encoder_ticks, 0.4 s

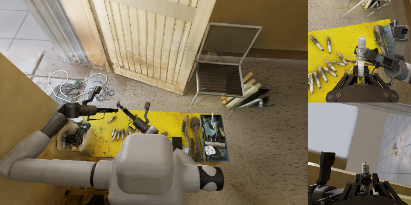R joints 9 5 -52 -91 87 1 5, 408 196 323, 61 78 12, 25 -5 -97, 23. L joints -63 89 79 -112 -115 43 -10, 378 213 316, 30 -69 -65, -31 -72 62, 12. Camera -38 -11 1284, 44 -1 -90, 3 -100 2
2146,2110,1454,1018,3033,2058,2108,23,1335,3058,2944,769,742,2535,1931,12

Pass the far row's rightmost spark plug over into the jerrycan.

2144,2113,1453,1014,3032,2057,2108,38,1334,3058,2943,772,743,2536,1929,0
